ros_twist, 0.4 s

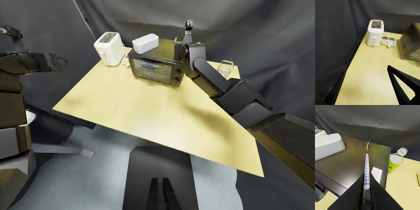R 701 -100 232, 89 8 -45, 9 -100 0, 11. L 598 493 247, 87 -2 -50, -2 -100 0, 100. Base. Camera 218 22 500, 50 0 -87, 0 -100 0

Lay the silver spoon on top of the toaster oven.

right_twist: {linear: {x: 0.004, y: 0.003, z: -0.027}, angular: {x: 0.00, y: 0.02, z: -0.01}}
right_gripper: {position: 0.004}
left_twist: {linear: {x: 0.000, y: 0.000, z: 0.000}, angular: {x: 0.00, y: 0.00, z: 0.00}}
left_gripper: {position: 0.100}
cmd_vel: {linear: {x: 0.000, y: 0.000}, angular: {z: 0.000}}
